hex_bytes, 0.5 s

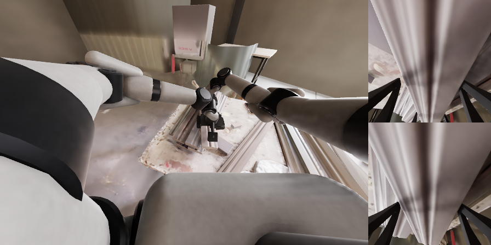R 147 433 580, 4 96 27, -100 2 6, 89. L 136 431 380, 4 96 27, -100 3 7, 89. Base. Camera 510, 0 72 70, 100 0 0

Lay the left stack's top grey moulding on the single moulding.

7FE7DA80A7DA7FE81B5518087F080D7D37FA80F542800800800
